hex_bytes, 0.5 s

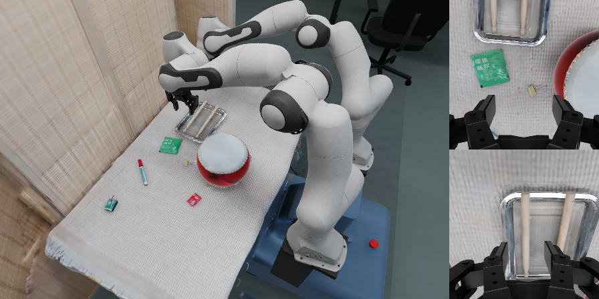R -109 939 1161, -13 96 -26, 89 0 -45, 40. L -163 823 866, 0 100 0, 91 0 -41, 60. Camera 1092, 0 78 62, 100 -1 0

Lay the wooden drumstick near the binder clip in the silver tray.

7EA7FA7998008008008798008008008008008004A0
